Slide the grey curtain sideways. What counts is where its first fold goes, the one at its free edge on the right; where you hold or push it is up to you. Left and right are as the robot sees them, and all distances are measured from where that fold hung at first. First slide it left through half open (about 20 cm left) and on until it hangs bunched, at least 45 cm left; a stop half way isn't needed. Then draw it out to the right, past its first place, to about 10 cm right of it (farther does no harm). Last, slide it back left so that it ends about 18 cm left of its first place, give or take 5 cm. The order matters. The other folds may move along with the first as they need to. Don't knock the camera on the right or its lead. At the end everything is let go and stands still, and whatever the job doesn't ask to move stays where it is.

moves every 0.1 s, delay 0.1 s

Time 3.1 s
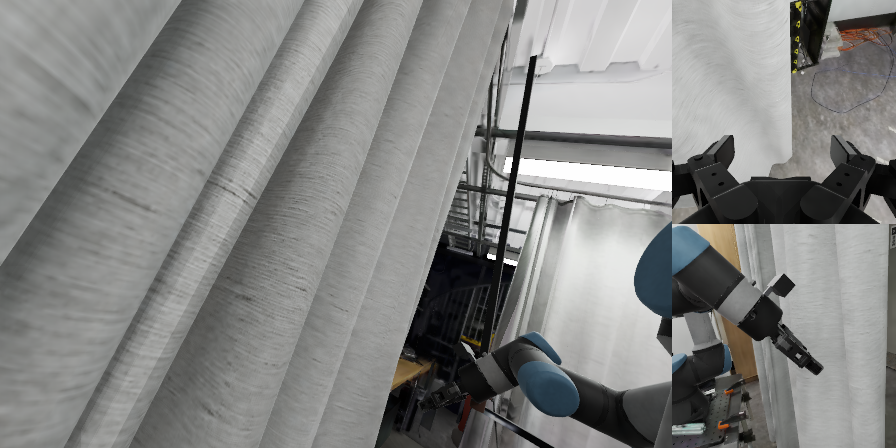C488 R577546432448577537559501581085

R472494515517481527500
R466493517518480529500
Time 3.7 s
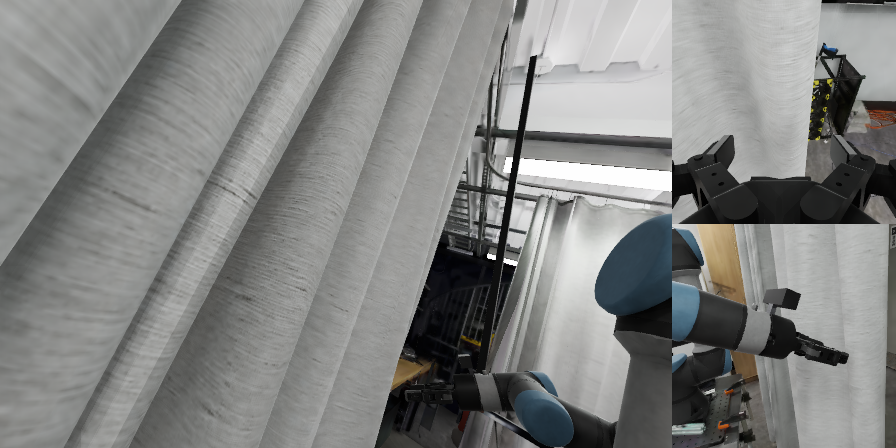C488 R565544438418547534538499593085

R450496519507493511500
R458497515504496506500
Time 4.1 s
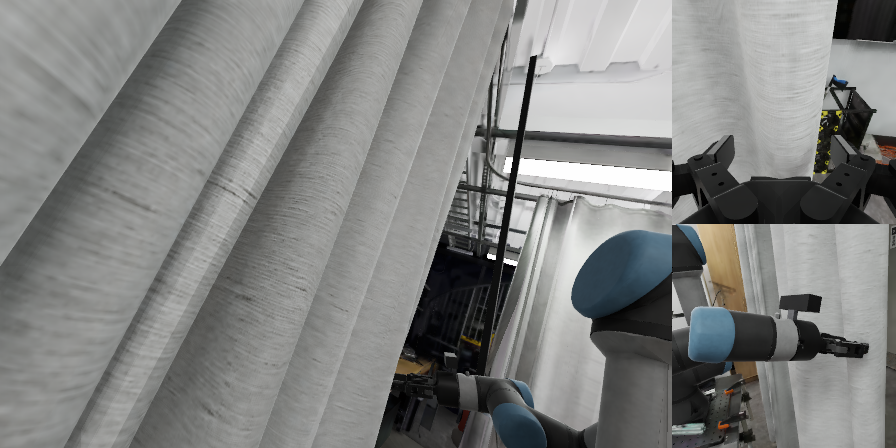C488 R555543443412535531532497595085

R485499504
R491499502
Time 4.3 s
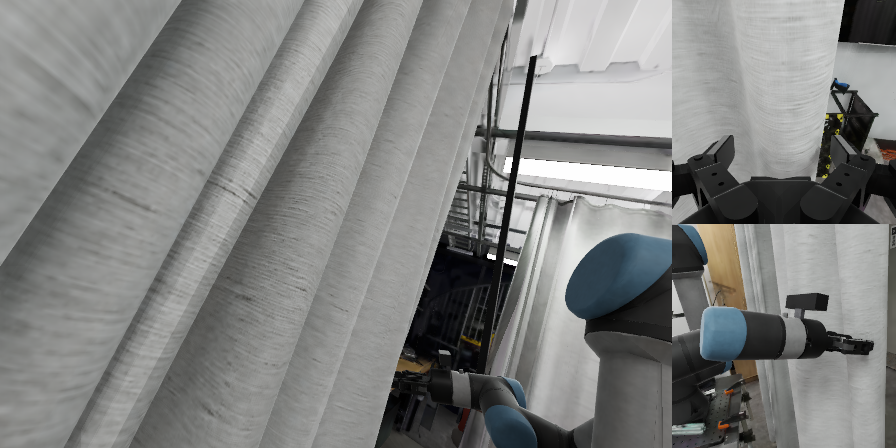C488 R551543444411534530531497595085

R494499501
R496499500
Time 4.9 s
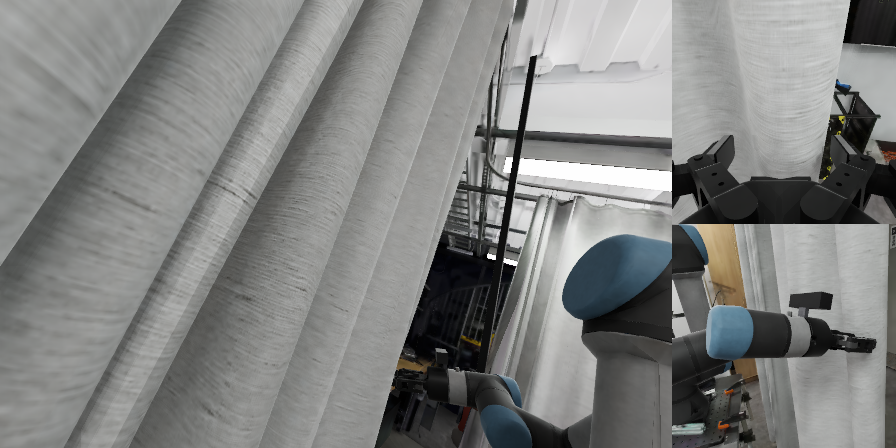C488 R549543444411534530530497595085

hold
hold
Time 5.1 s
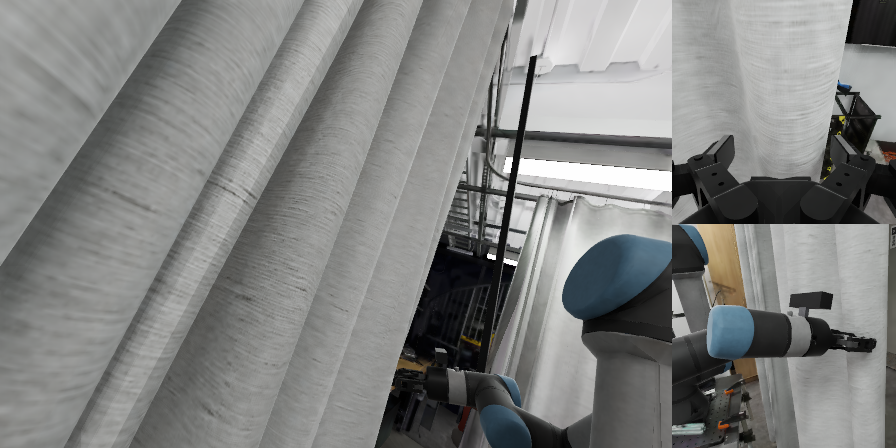C488 R549543444411534529530497595085

hold
R501500500500500500460
R501500500500500500460
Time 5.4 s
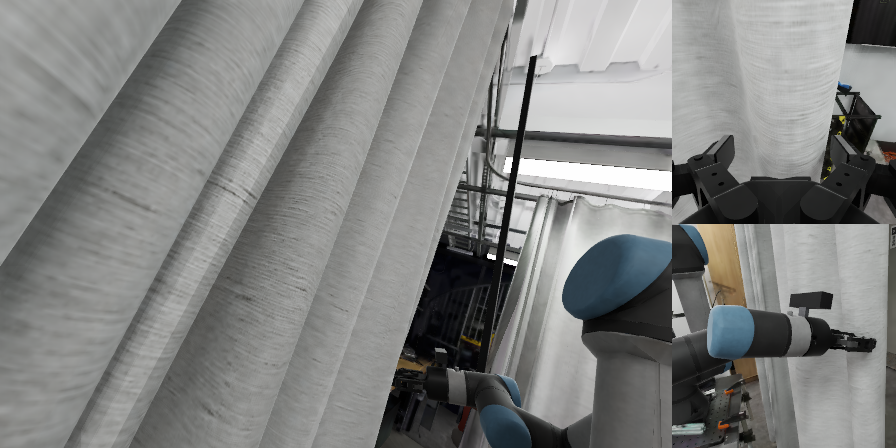C488 R549543444411534529530497595085

R501500500500500500460
hold
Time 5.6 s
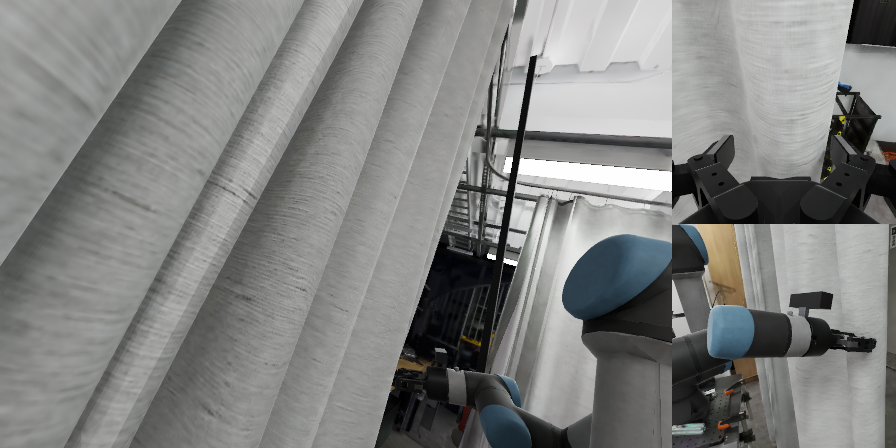C488 R549543444411534529530497595079

R500500500500501500460
R500500501500501500460
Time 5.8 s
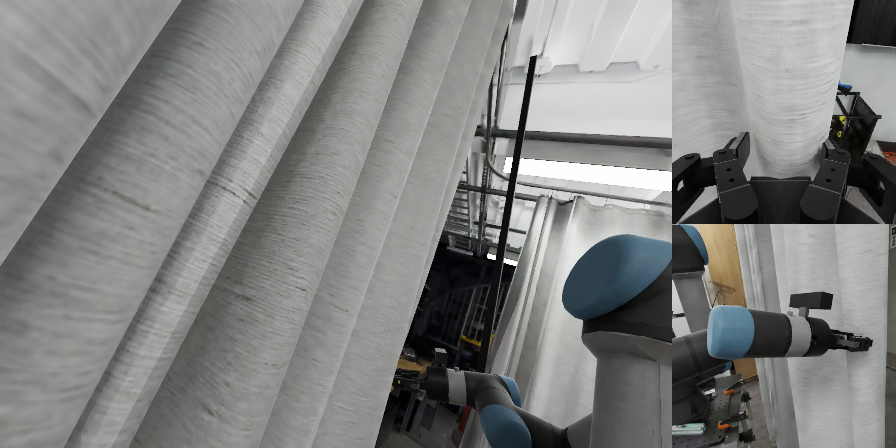C488 R549543444411534529530497595052

R500500501500501500460
R500500500500500500460
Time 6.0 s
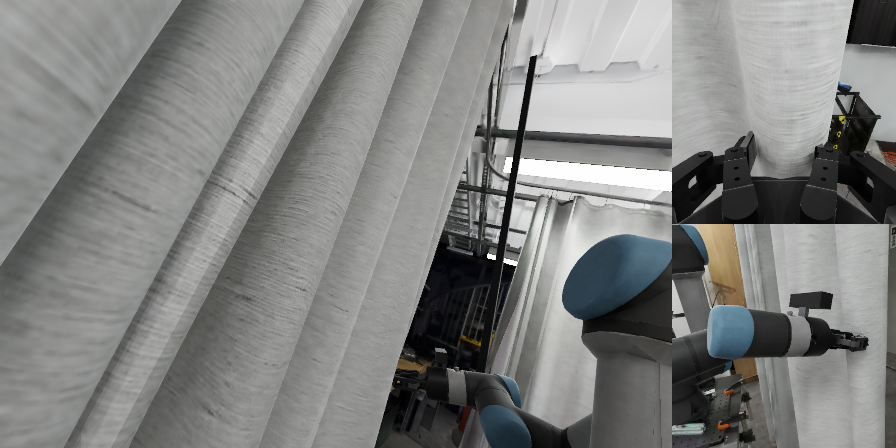C488 R549543444411534530530497595040

R500501500500500500464
R499501500499500500478
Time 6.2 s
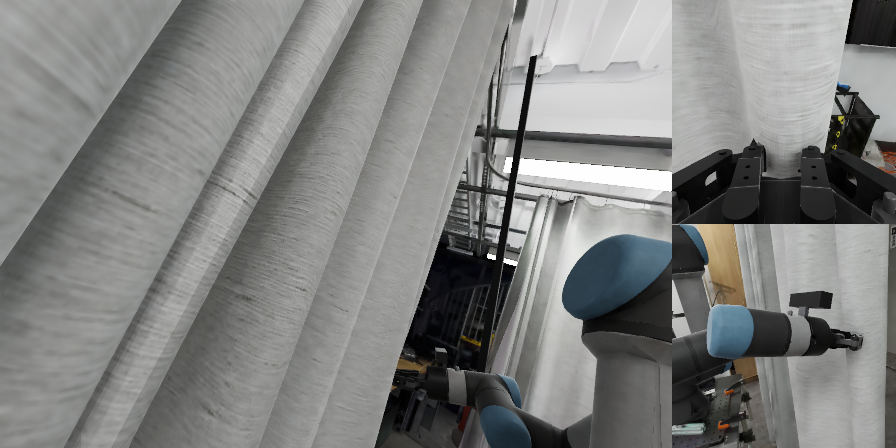C488 R549543444411534530531496595015

R495501493499500500491
R491501486499500500494
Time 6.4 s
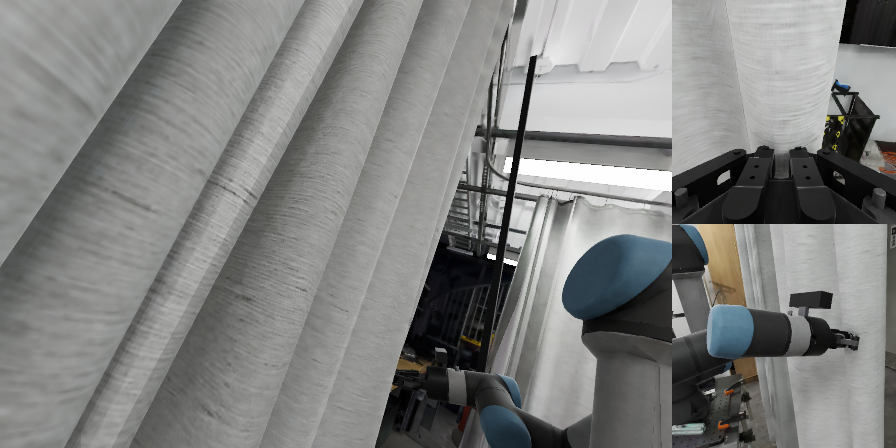C488 R549543444411534530531496595005

R479501468500500500495
R469501452500500500495
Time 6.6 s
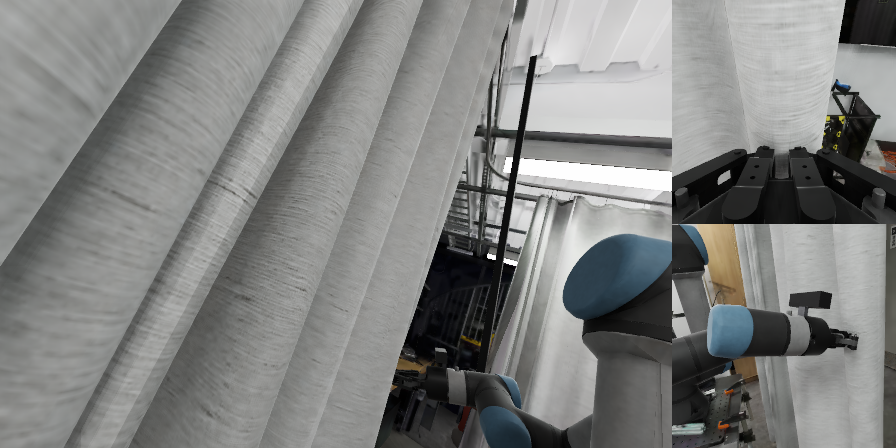C488 R548543443411534530531497595005

R459501435
R451501423
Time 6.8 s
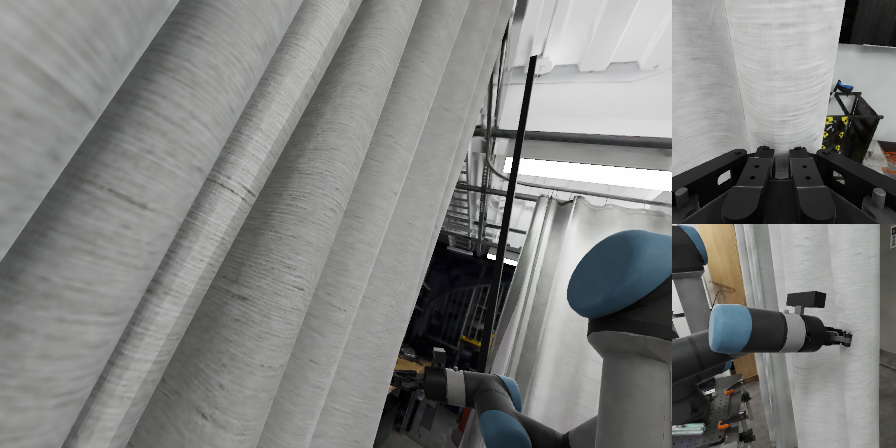C488 R545543438411534530531497595005

R447501415
R444501411
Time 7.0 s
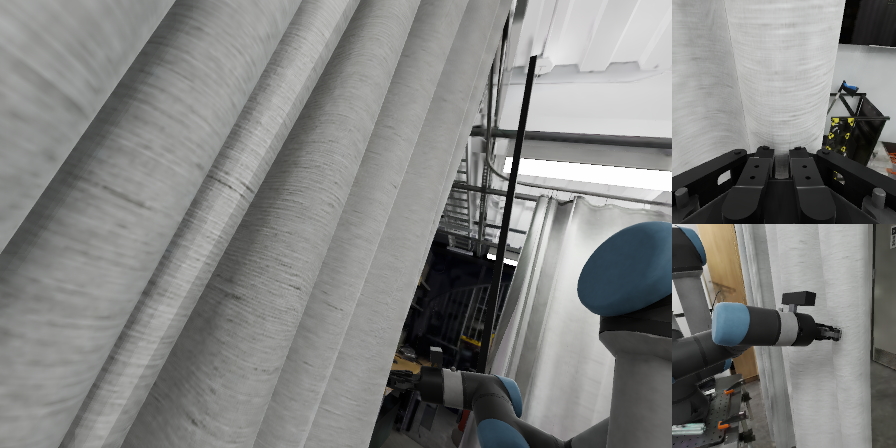C488 R541543432411534530531497595005

R443501408
R443501408
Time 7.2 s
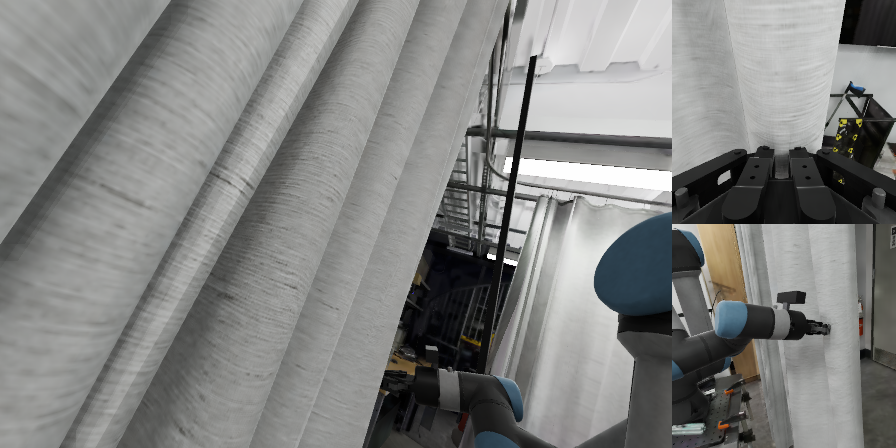C488 R533543419411534530531497595005

R443501407
R443501407
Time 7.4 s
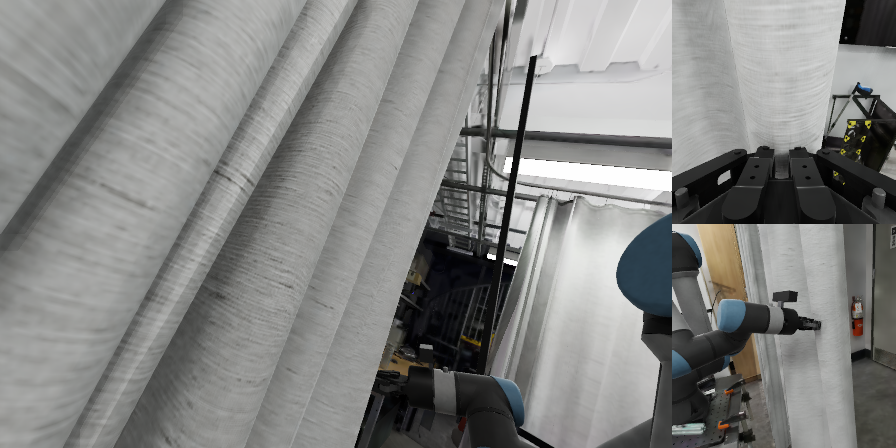C488 R526543408411534530531497595005

R444501407
R444501407
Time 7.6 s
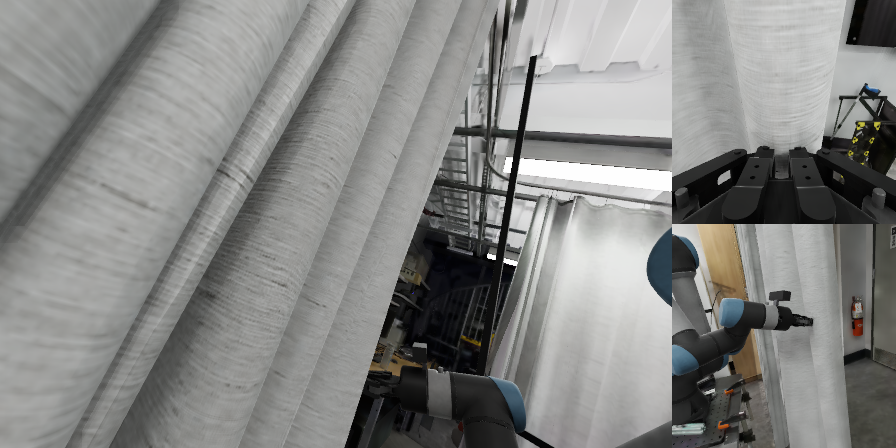C488 R521543400411534530531497595005

R444501407
R444501407
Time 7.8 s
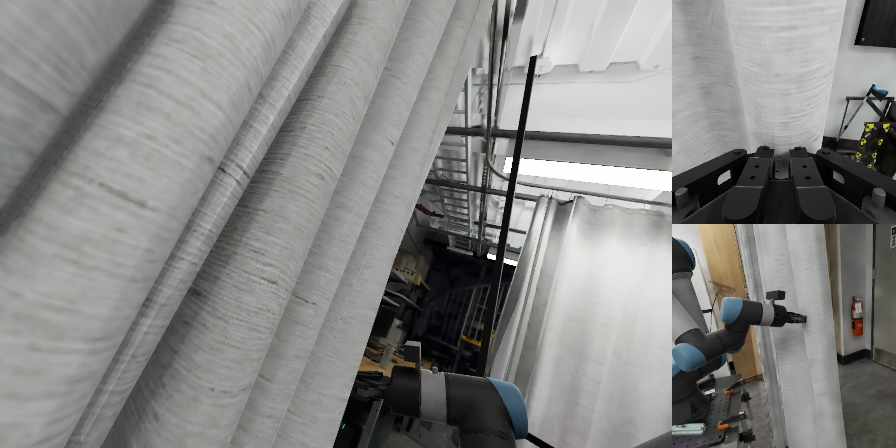C488 R512543386411534530531496595005

R444501407
R444501407
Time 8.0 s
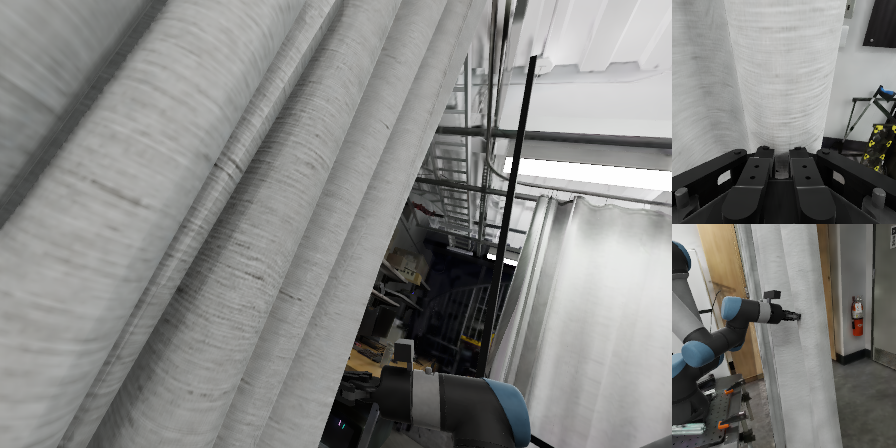C488 R505543375411534530531496595005

R447501411
R449502415
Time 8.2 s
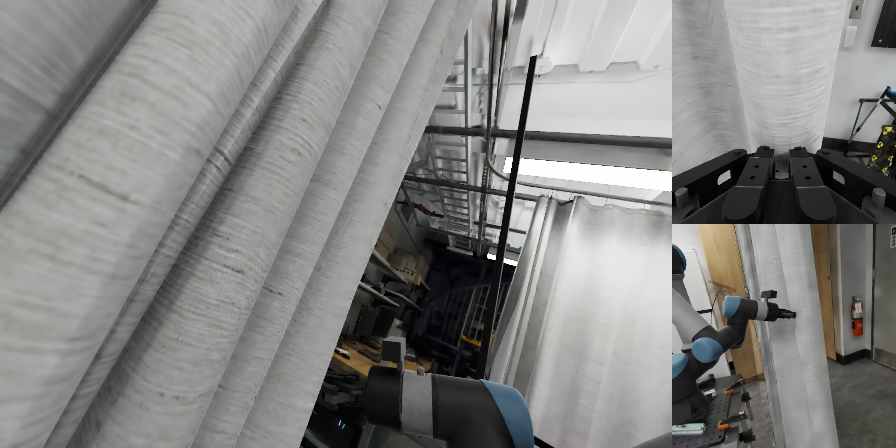C488 R499543364411534530531496595005

R458502429
R466502443
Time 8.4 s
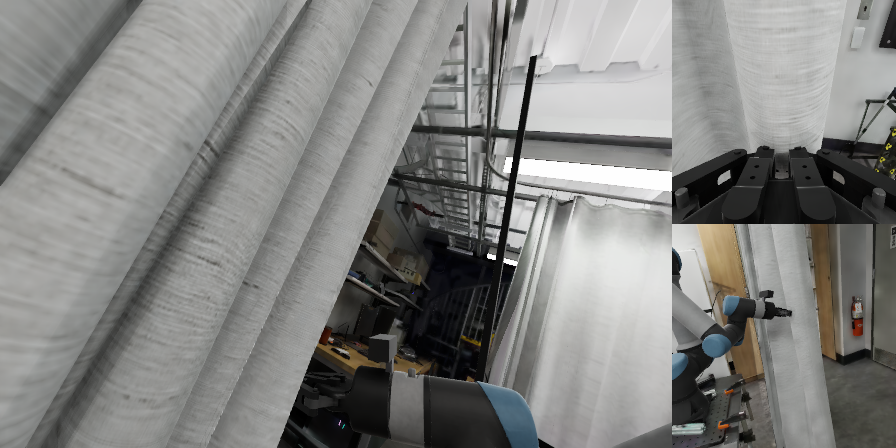C488 R494543356411534530531496595005

R477502461
R486502476
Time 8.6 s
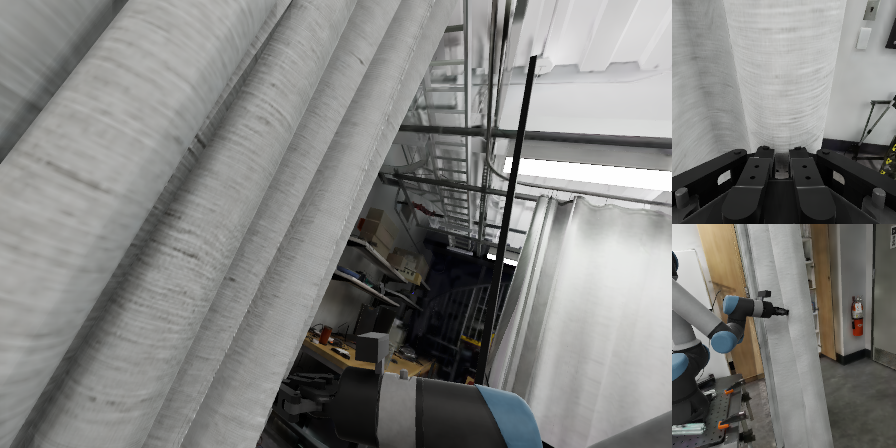C488 R488543346411533530531496595005

R492502487
R496502493
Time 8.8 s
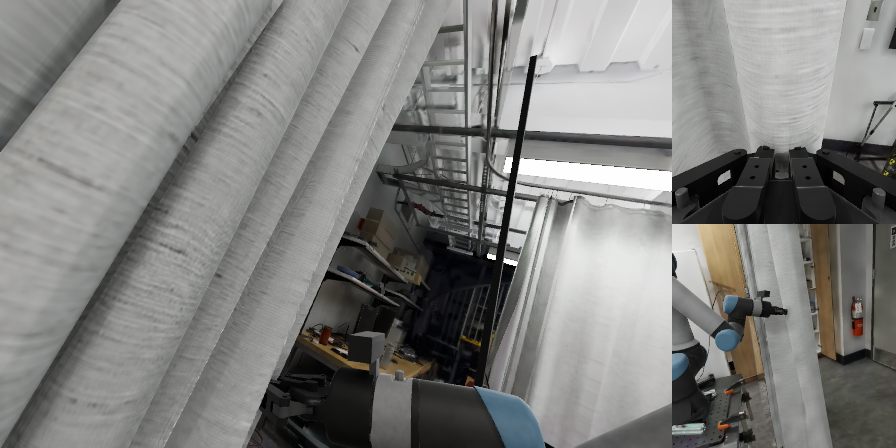C488 R487543343411533530531497595005

R498502496
R499502498
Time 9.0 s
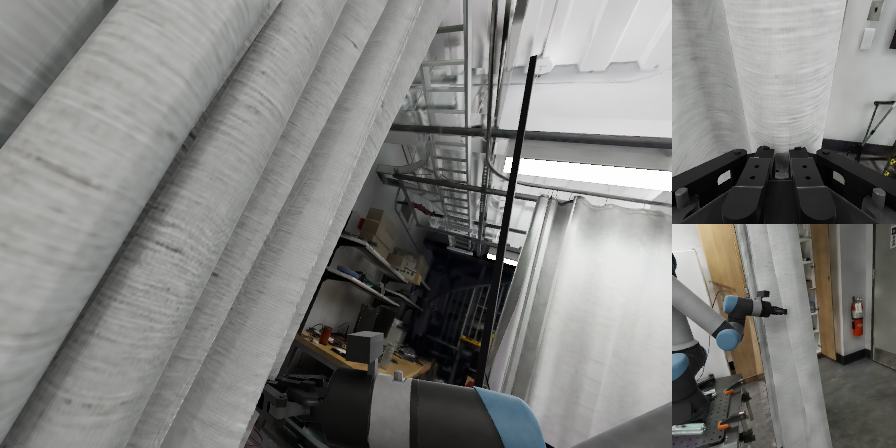C488 R486543342411533530531497595005

R499502498
R499502499
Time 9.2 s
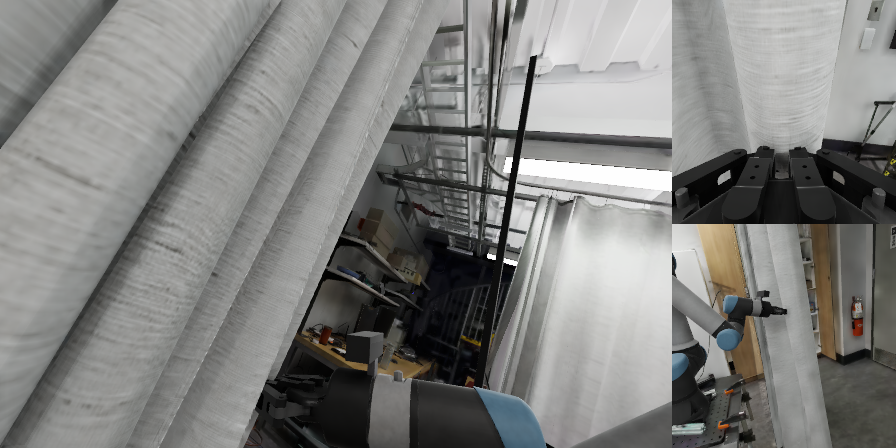C488 R486543342411533530531497595005

R504502506
R508502513
R520502532
R531502549
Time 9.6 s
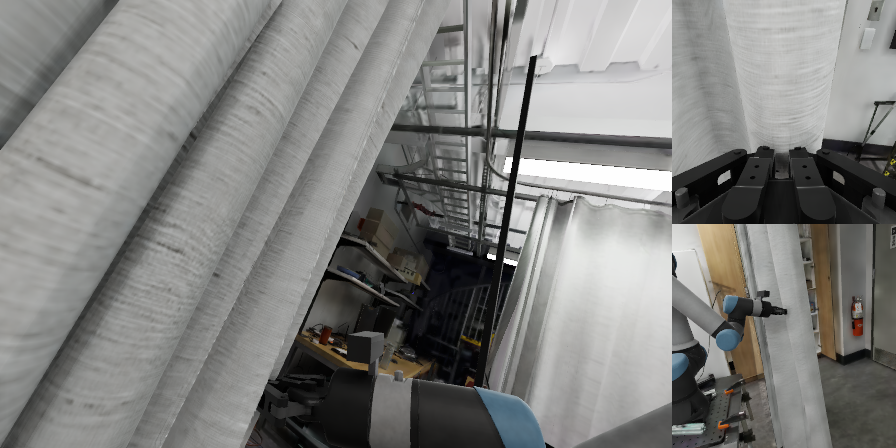C488 R487543343411533530531497595005

R542502566
R551502578
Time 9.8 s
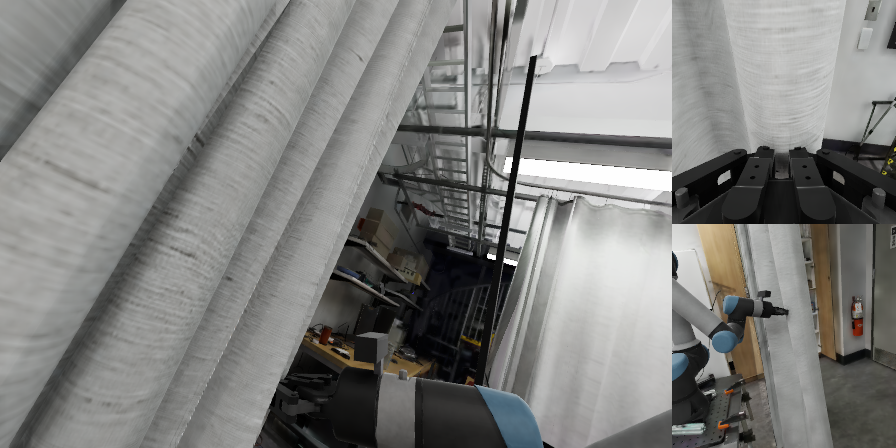C488 R489543346411533530531497595005

R556502585
R559502590
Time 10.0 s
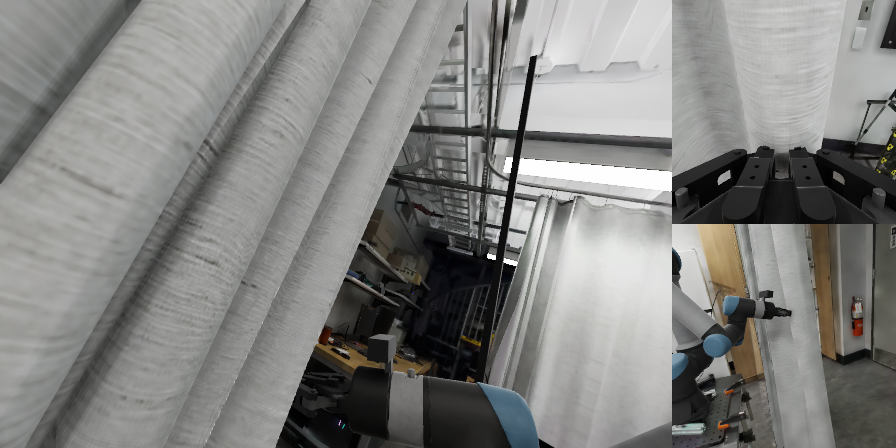C488 R495543357411534530531496595005

R561502592
R562502593
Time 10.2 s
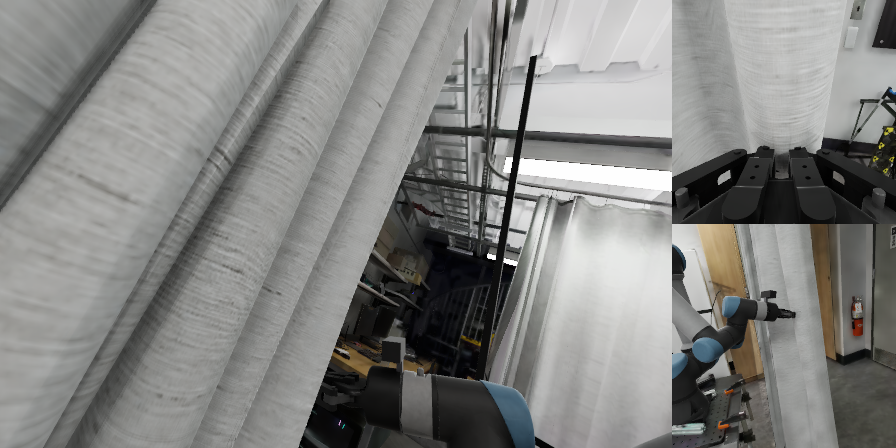C488 R500543366411534530530496595005

R562502593
R563502594
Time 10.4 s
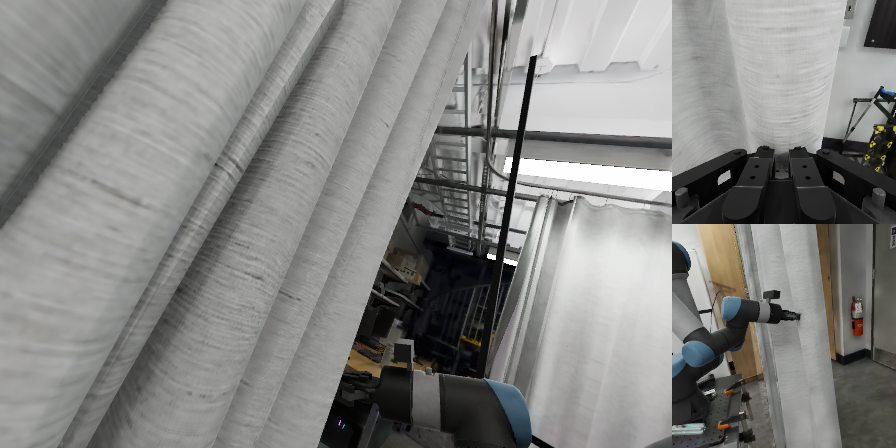C488 R509543380411534530530496595005

R563502594
R563502595
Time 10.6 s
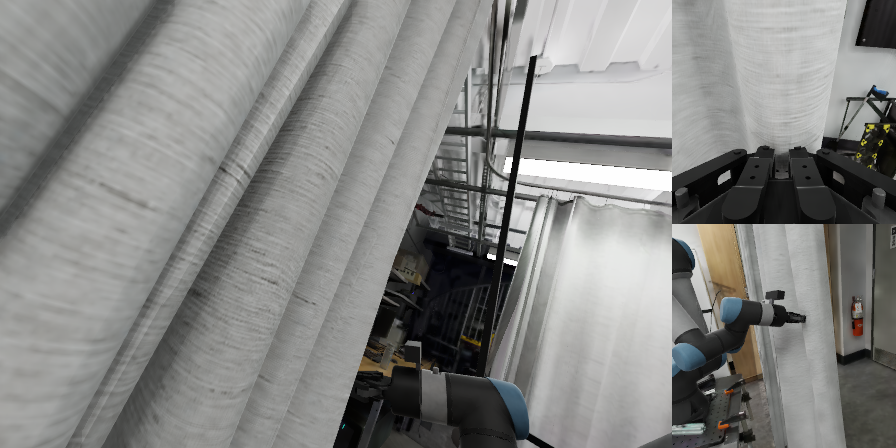C488 R514543388411534530530496595005

R563502595
R563502595
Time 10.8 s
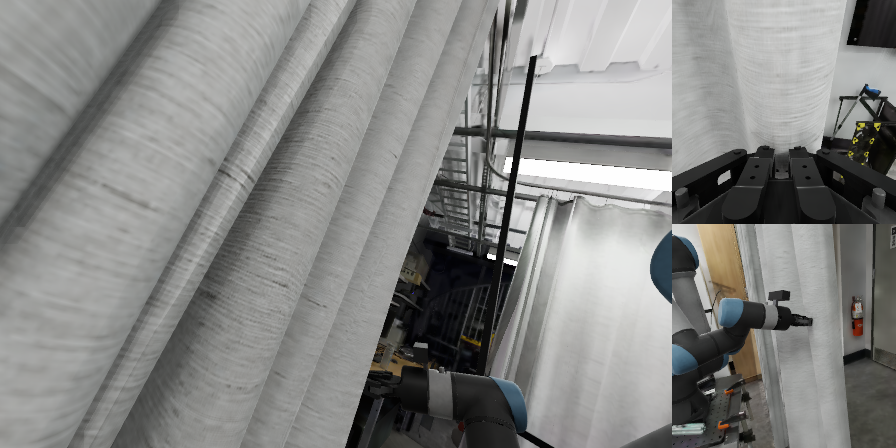C488 R523543402411534530530496595005

R563502595
R563502594
